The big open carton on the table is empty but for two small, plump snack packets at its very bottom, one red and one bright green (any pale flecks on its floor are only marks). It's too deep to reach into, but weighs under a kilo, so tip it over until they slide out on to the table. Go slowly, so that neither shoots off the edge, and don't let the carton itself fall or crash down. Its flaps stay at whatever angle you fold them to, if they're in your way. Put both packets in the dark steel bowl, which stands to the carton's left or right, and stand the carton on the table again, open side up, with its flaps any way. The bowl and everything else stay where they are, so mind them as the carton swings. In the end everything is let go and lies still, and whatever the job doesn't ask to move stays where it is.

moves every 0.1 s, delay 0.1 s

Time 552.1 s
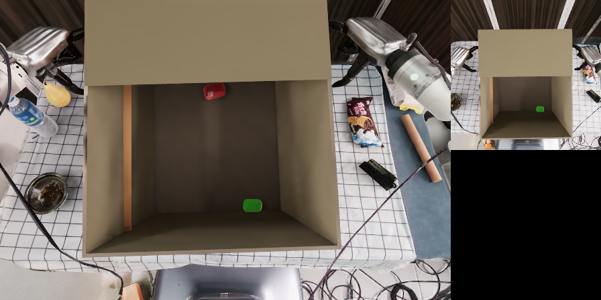C566 R554618355434574508469464588106e589570248 L429617351553583518524465591103e405564249

R487468499502497503500 L509476499501502499500
R487467499502497502500 L509473499
R487468499503497502500 L509473500
R486467499503498502500 L507474500502501500500
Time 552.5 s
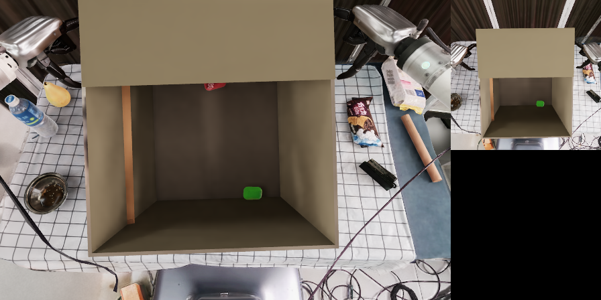C566 R554610355434574508470464588106e587566247 L430610351553583518523465591103e406561247

R487469499502498502500 L508475499
R487472499502498502500 L509477499
R487474498502498502500 L508480500501501499500
R487475498502498503500 L508480500
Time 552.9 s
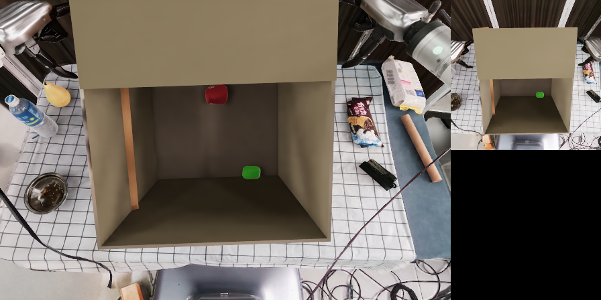C566 R554602356434575509471463588106e585562245 L430602351552583519523465591103e407557245

R486478498502498503500 L508482500501500499500
R486480498501498503500 L508484500
R487481499501498502500 L508486499
R487482499502497502500 L508487499
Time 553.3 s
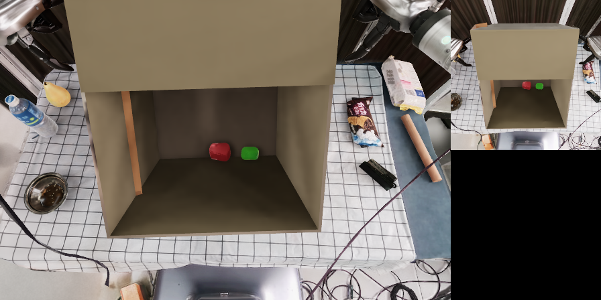C566 R554597356434574510473463589106e584559244 L430598352552583520521465591103e409554244

R487483499502497503500 L508487500
R487484498502498503500 L508488500502501499500
R487484498502498502500 L508489499
R487484498502498503500 L509488500
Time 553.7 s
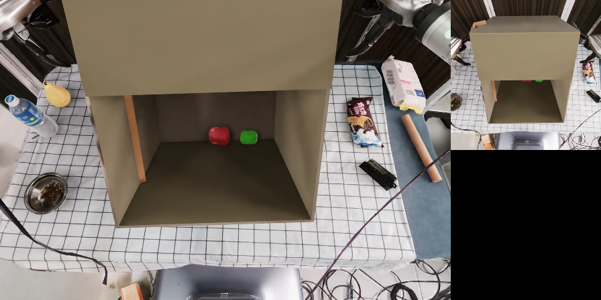C566 R554595356435575511473463589106e583558244 L430595352551584521521465591103e409553244

R487484499502497503500 L508488500
R486484499502497503500 L507489500
R486486498502497503500 L507492499
R487488497501497503500 L508493499
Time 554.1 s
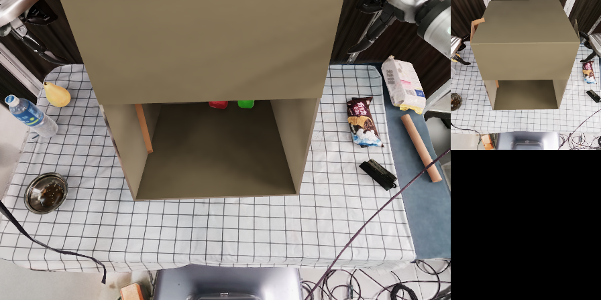C566 R554593356435575512473463589106e583557244 L430594352551583521520465591103e409552243

R487488498501497503500 L508494499
R487488498502497503500 L508493500
R487489498502497503500 L507493500
R487489498502497504500 L508493500
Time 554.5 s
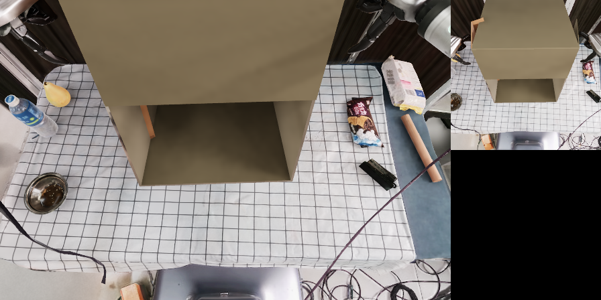C566 R554593356436576512473463589106e582557243 L430593352551584521521465591103e410552243

R487488498502497504500 L508494499
R487488498501497505500 L508495499
R487488498501497504500 L508495499
R487489498502497503500 L508495499
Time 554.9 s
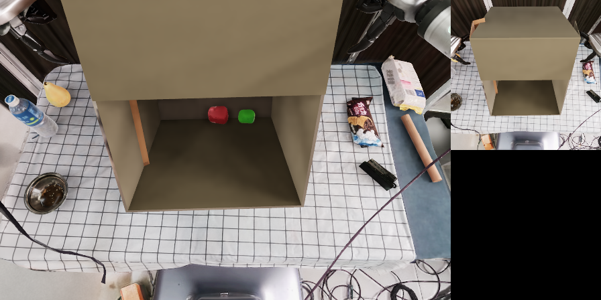C566 R554593356435575512474463589106e583557243 L430593352551583521521465591103e410552243

R487489498502497503500 L507494499
R487488498502497504500 L507494499
R487487498502497504500 L507494499
R487487498502497505500 L507494499
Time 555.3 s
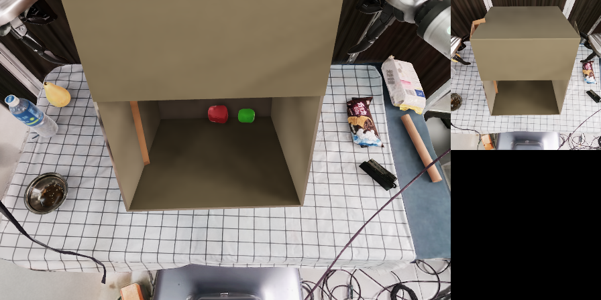C566 R554594356436576512473463589106e582557243 L430593352551584521521465591103e410552243

R487488498501497505500 L507493500
R487488498501497504500 L507493500
R488489498502497503500 L508494499
R488489498502497503500 L508496499
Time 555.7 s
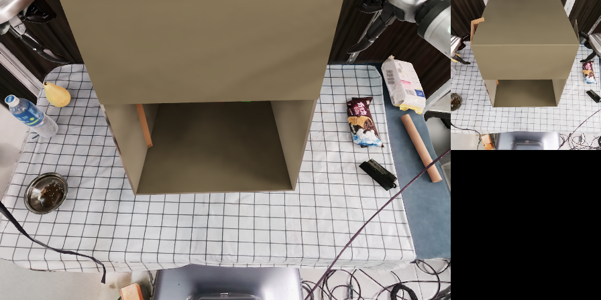C566 R554593356435575512473463589106e583557243 L430593352551583521521464591103e410552243

R487489498502497504500 L507495499
R487488498502497504500 L507494499
R487488498501497504500 L507494499
R487488498501497504500 L507494499
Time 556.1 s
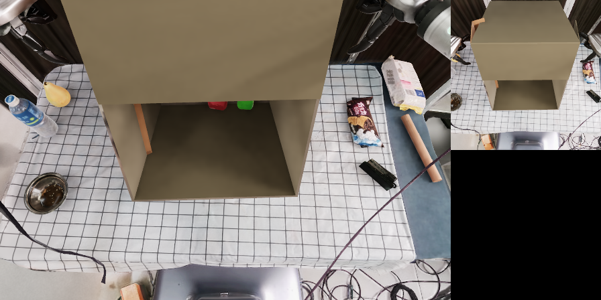C566 R554593356435575512473463589106e583557243 L430593352551584521521465591103e410552243

R487488498502497503500 L507494499
R487489498502497503500 L507494500
R487488498502497504500 L507494500
R487488499502497504500 L507494499
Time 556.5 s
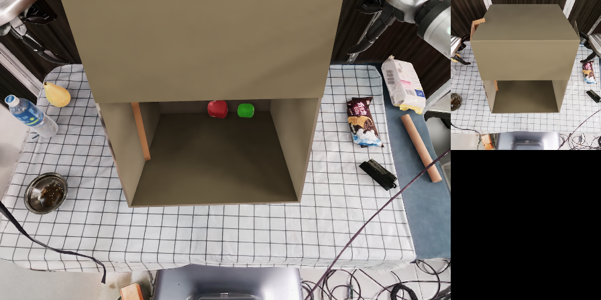C566 R554594356436576512473463589106e583557243 L430593352551584521521464591103e410552243

R488488499501497504500 L508495499
R488488499501497504500 L507495499
R488489498502497503500 L507494499
R487489498502497503500 L507494499
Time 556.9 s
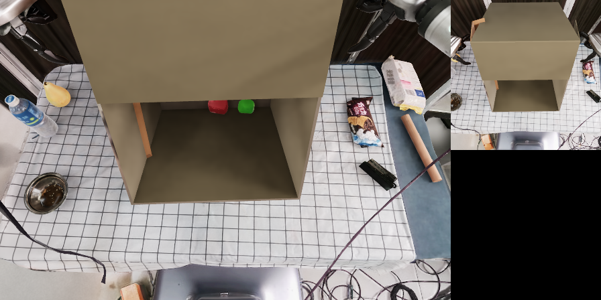C566 R554593356435575512473463589106e582557244 L430593352551584521521465591103e410552243

R487489498502497504500 L507494499
R487488498502497504500 L507494499
R487488498501497504500 L507494499
R487488498501497504500 L507494500
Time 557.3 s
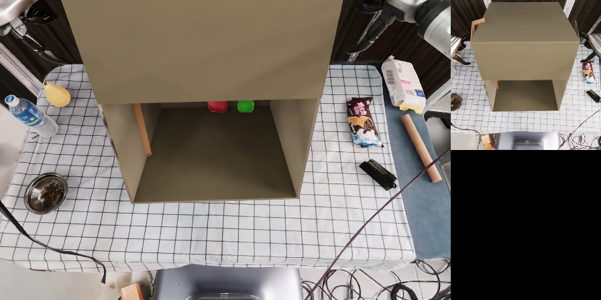C566 R554593356435575512473463589106e582557244 L430593352551584521521465591103e410552243

R487488498502497503500 L507494500
R487489498502497503500 L507494499
R487488498502497504500 L507495499
R487487498502497504500 L507495499
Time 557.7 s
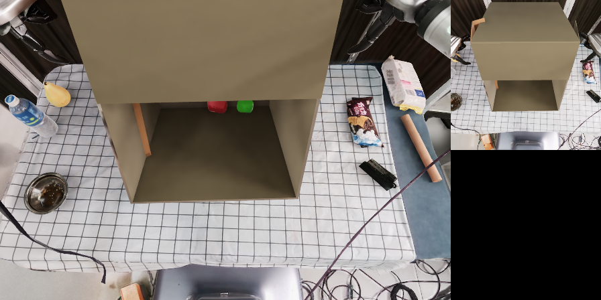C566 R554594356436576511473464589106e582557244 L430593352551584521521465591103e410552243

R487488498502497505500 L507494499
R487488498502497505500 L507494499
R487488498501498504500 L507494500
R487488498501498504500 L507494500
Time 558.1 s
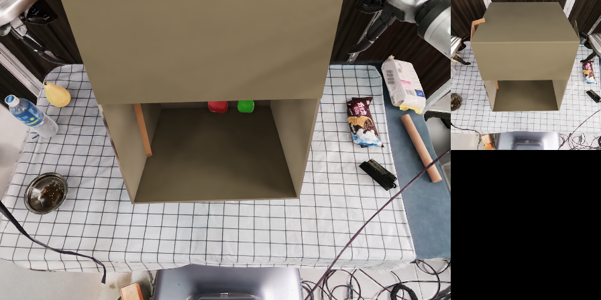C566 R554593356435575512473463589106e583557243 L430593352551584521521465591103e410552243

R488488498502497503500 L507494499
R488489498502497503500 L507495499
R488489498502497504500 L507495499
R487488498501497504500 L507494499
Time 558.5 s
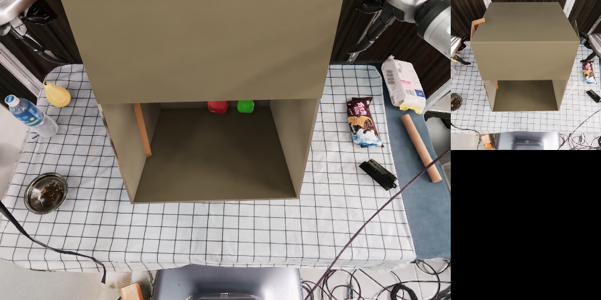C566 R554593356436576512473463589106e583557243 L430593352551584521521465591103e410552243

R487488498501497504500 L507495499
R488489499502497503500 L507494499
R488489498502497503500 L507494500
R487489498502497504500 L507494500
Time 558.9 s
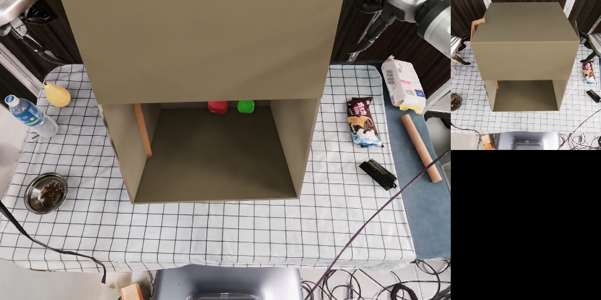C566 R554593356435575512473463589106e582557243 L430593352551584521521465591103e410552243

R487488498502497504500 L507494499
R488488498501497504500 L507495499
R488488498501497504500 L507495499
R488489499502497503500 L507494499
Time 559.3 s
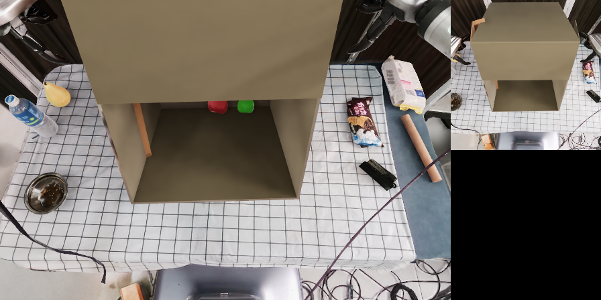C566 R554593356435575511474463589106e583557243 L430593352551584521521465591103e410552243

R488489499502497503500 L507494499
R487489498502497503500 L507494500
R487488498502497504500 L507494500
R487488498502497504500 L507494499
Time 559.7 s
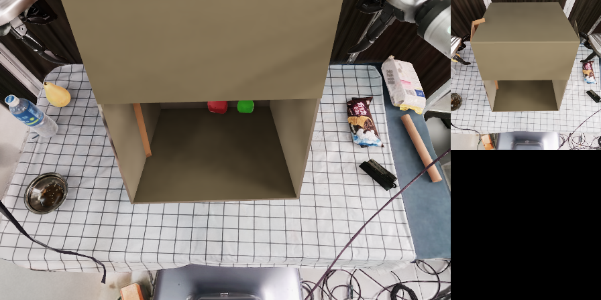C566 R554593356436576512473463589106e582557243 L430593352551584521521464591103e410552243

R488488499502497504500 L507495499
R488488499501497504500 L507495499
R487488498501497504500 L507494499
R488489498502497503500 L507495499
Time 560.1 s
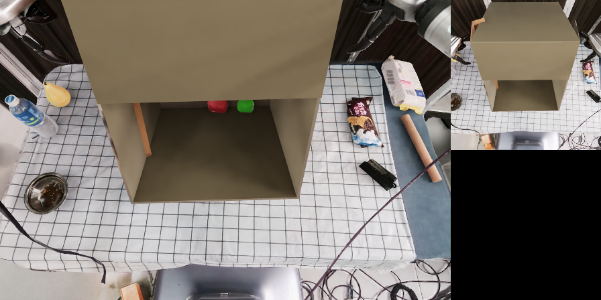C566 R554593356435575511473463589106e582557244 L430593352551584521521465591103e410552243

R488489498502497503500 L507494499
R487488498502498504500 L507494499
R487488498502498504500 L507494499
R487487498501497505500 L507494500
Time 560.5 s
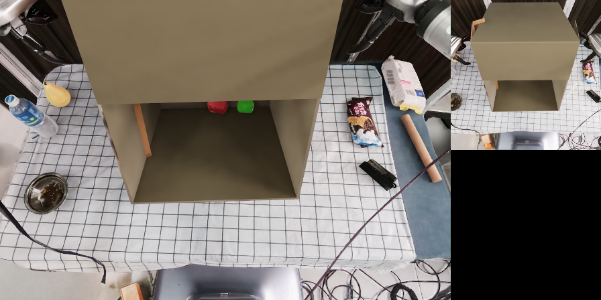C566 R554594356436576512473463589106e582557243 L430593352551584521521465591102e410552243

R488487498501497504500 L507494500
R488489498502497503500 L507494499
R488490498502497503500 L507494499
R488488498502497504500 L507494499
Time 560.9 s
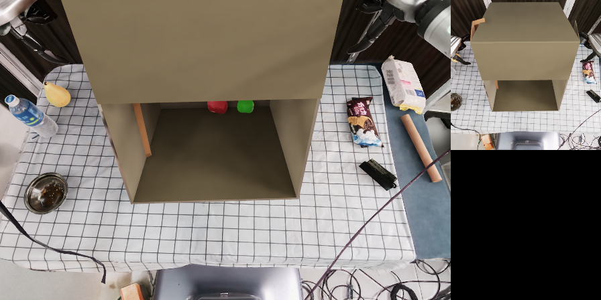C566 R554593356436576512473463589106e582557243 L430593352551584521521465591103e410552243

R488488499502497504500 L507494499
R487488499502497504500 L507494499
R487488498502497504500 L507494499
R487488498502497504500 L507493500
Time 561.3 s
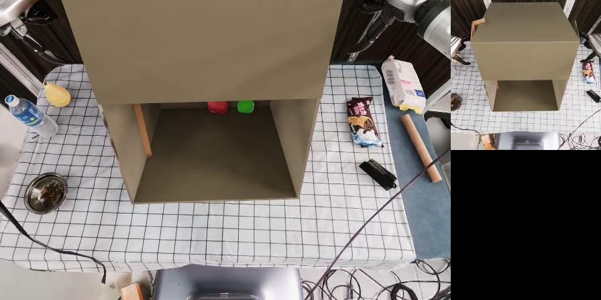C566 R554593356436576512473463589106e582557243 L430593352551584521521465591102e410552243

R487488498501497504500 L507493500
R488488498501497504500 L507494499
R488489498502497503500 L508495499
R488489498502497503500 L507494499
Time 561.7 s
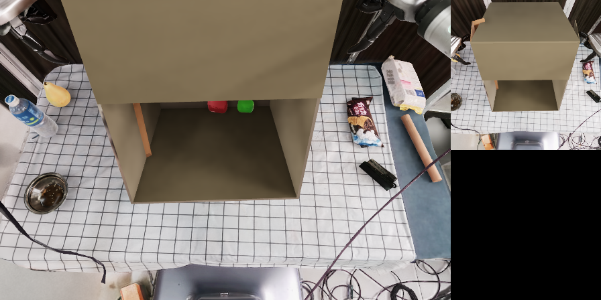C566 R554593356435575512473463589106e582557244 L430593352551584521521465591102e410552243

R487488498501497504500 L507494500
R487488498502497504500 L507494500
R488489498502497503500 L507494499
R487488498501498505500 L507494499
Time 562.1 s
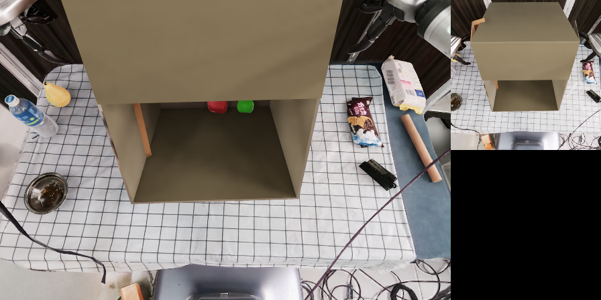C566 R554593356436576512473463589106e582557243 L430593352551584521521465591102e410552243

R488488499502497504500 L507494499
R488488499502497504500 L507494500
R488488498502497504500 L507494500
R488488498502497504500 L507494499
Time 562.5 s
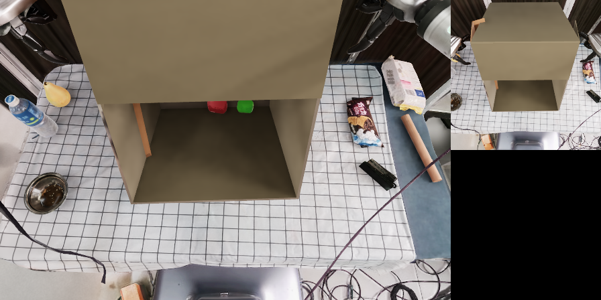C566 R554593356435575512473463589106e582557244 L430593352551584521521465591102e410552243

R488488498501497504500 L507495499
R488488498501497504500 L507495499
R488489498502497503500 L507494499
R488490498502497503500 L507494499
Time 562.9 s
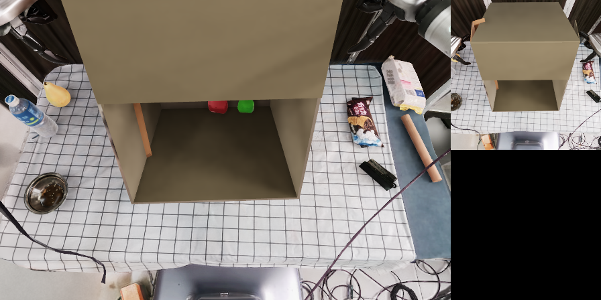C566 R554593356435575511473463589106e582557244 L430593352551584521521465591102e410552243

R487489498502497504500 L507494500
R487488499502498504500 L507494500
R487488498501498504500 L507494499
R488488498501497504500 L507495499
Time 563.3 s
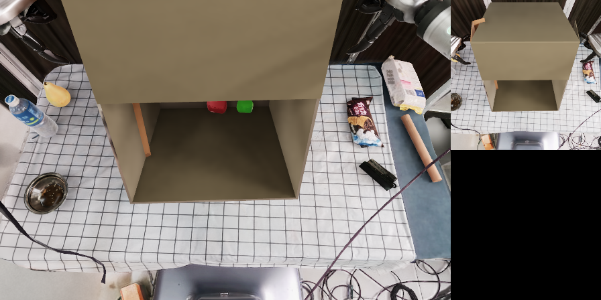C566 R553594356435575512473463589106e583557243 L430593352551584521521465591102e410552243

R489491498502496503500 L507498499
R489496498502496503500 L507501499501502498500
R488498496501496504500 L507503496500502497500
R489498493501496504500 L507504494500503497500
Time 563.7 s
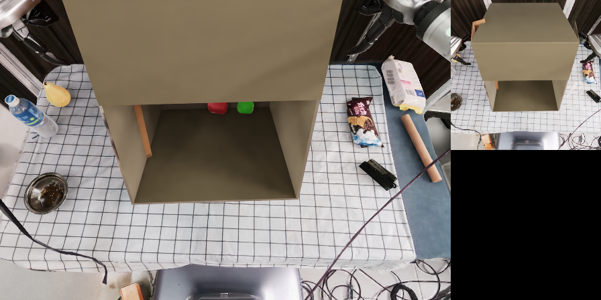C566 R554594356435575511472463589106e583558244 L430595352551584521521464591102e409552243

R491500487499495503500 L507504487499504498500
R492501481497494502500 L508504481498504499500
R494502475497495500500 L510504475496505500500
R495504470496496500500 L511504471495505501500
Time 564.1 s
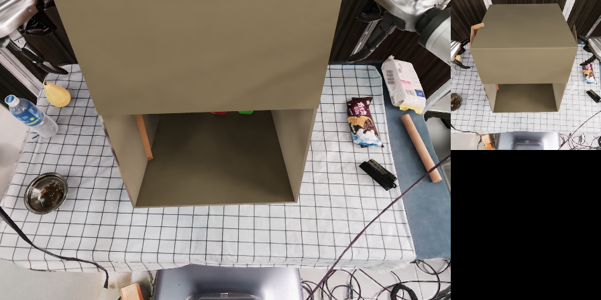C566 R553595351434575508470464588106e584556241 L429596347552584519522466592102e408550240

R494504467494497500500 L511505467494504502500
R495505465493497499500 L512505464492502501500
R494505464492498498500 L512506464490501502500
R494505464490500497500 L512506465489502502500
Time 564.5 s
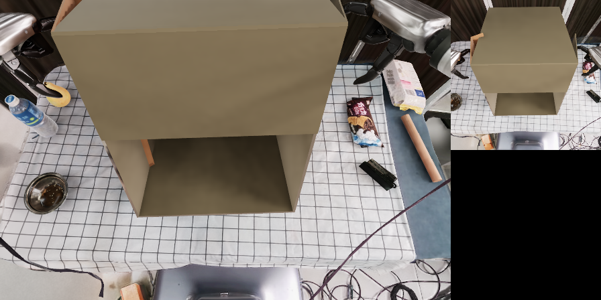C566 R554597339435576500468472591106e585550233 L429598335549586510522476595102e408543232

R493505464490500496500 L512507465490502503500
R493506465491500496500 L512507465490501503500
R493507466491499497500 L512509466491502502500
R493507467492499497500 L511510467493503502500
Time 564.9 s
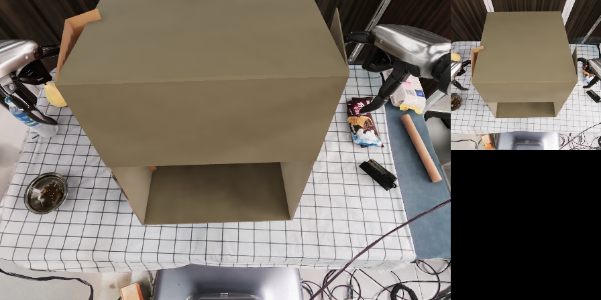C566 R554600325438578491471487595106e583543223 L430600322546589499521491597102e410537223

R492508469493498497500 L510511469493503501500
R490507471494497499500 L508510471494503501500
R490507473495496500500 L508510474494503500500
R489507474495496500500 L507509476494503500500
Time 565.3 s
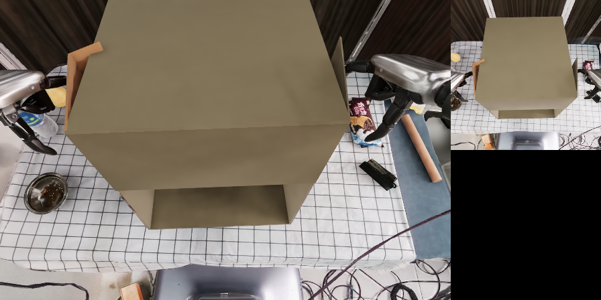C566 R555604314442580484471498596106e583540216 L431605310542590489523501597102e409535216

R489506476495497501500 L507509478495503499500
R490505479496496502500 L507509479496503498500
R490505482496496503500 L507508481497503497500
R490503484497497504500 L507506484497503497500
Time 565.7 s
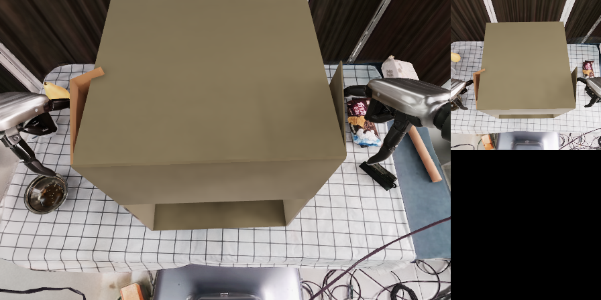C566 R556609306445580478469505595106e583539213 L431609302541590483525507597102e408534213

R490501489498497504500 L507503489497502496500
R489500491498497504500 L507503491498502496500
R489500492498498504500 L507503492499502497500
R490500491498498504500 L507503492498502497500
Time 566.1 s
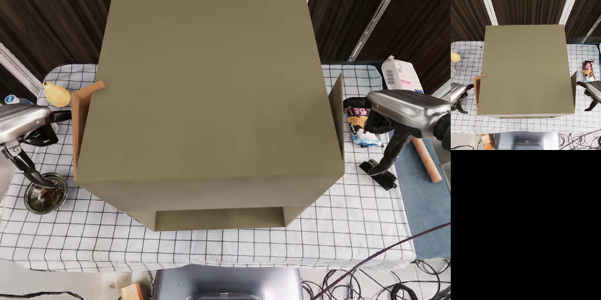C566 R556611302445579475468508594106e584539212 L430612298542589480527509596102e408534212

R490498493499498504500 L508500494499502497500
R490498494499498505500 L508501494499502497500
R490499493499498505500 L508502493499502497500
R490500493499498504500 L507502492498501496500
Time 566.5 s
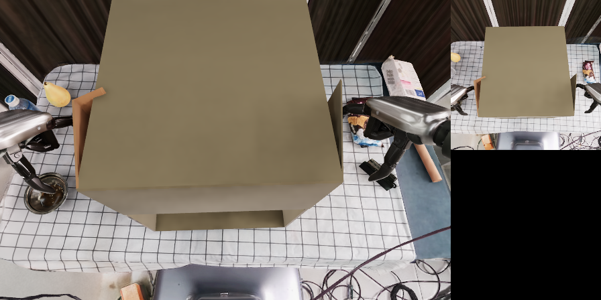C566 R556612300444578473467508594106e584539211 L430613297542588478528511596102e407534212

R490499494499498504500 L507501493498501497500
R490498495499498503500 L507501495499502498500
R490498496499498503500 L507501495
R490498496499497502500 L507501495499501497500
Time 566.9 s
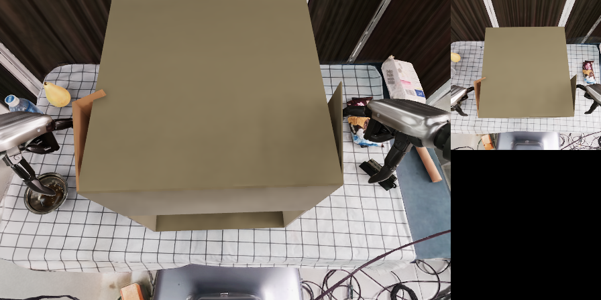C566 R556613300443578473467508594106e584539211 L430613296542588478528511595102e407535212

R490498496499498503500 L507501496
R490498496499498502500 L507500496
R490498496499498502500 L507500496
R490498496500497502500 L507500496
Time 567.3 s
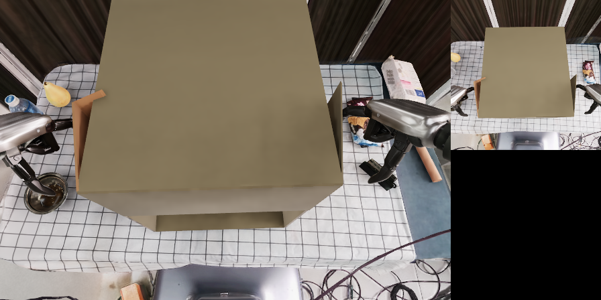C566 R556613299443577473467509594106e584539211 L430614296543587478528510596102e407535212

R490498496500497503500 L507500496
R490498496499498503500 L507500496
R490498496499498503500 L507500496
R490498497499498502500 L507500496
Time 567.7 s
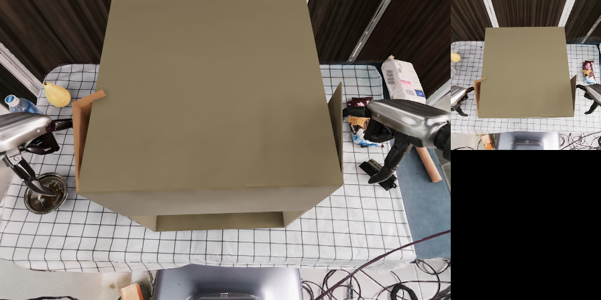C566 R556613299443577473467508594106e584539211 L430614296543587478528510596102e407535212

R490498497499498502500 L507500496
R490498497499498502500 L507500496
R490498497499498502500 L507500496
R490498497500498502500 L507500496
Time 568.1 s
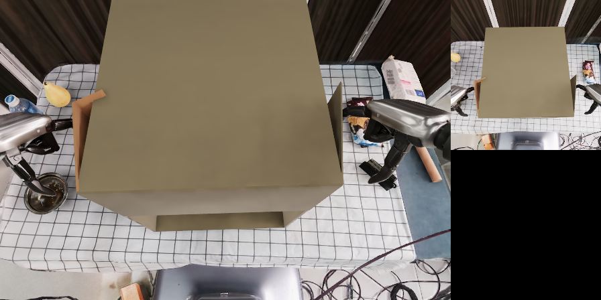C566 R556613299443577473467509594106e584539211 L430614296543587478528510596102e407535212

R490498497500497502500 L507500496
R490498497499498503500 L507500496
R498499497499498503500 L499500496
R507500497499498503500 L491499495
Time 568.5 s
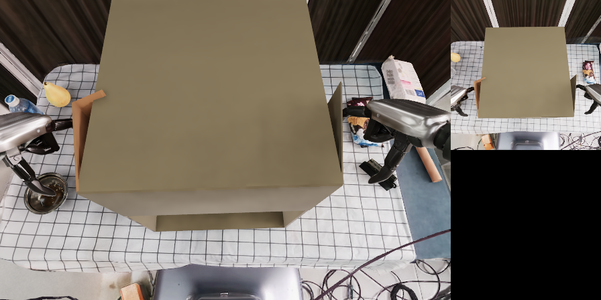C566 R556613299443577472466508594106e584539211 L430614296543587478528510595102e407535212

R507506490498498503500 L491506489497502498500
R507512485497498503500 L491514484496501498500
R506516481495499504500 L494521479495501497500
R505519479494499504500 L496523478494501497500
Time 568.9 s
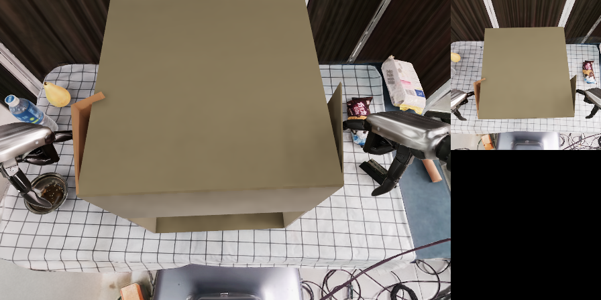C566 R556616293442574466459511591106e585540212 L430616290545585472535513593102e406535213

R500516484496500502500 L500519483495500498500
R496511490498501502500 L503514489497499498500
R493504497 L506509495
R488501498 L511506497
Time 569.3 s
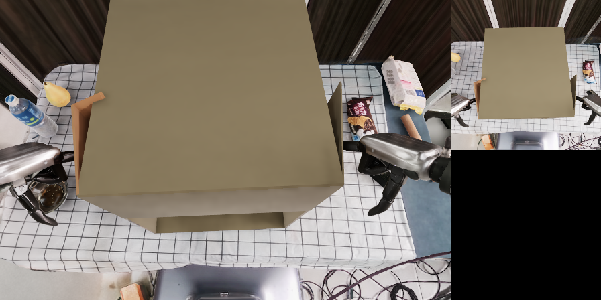C566 R555622287441570461458514590106e586540212 L432622284547582467537515592102e405536215

R500500500 L500500500500500500500
R500500500500500500500 L500500500
L501501499
R500499502
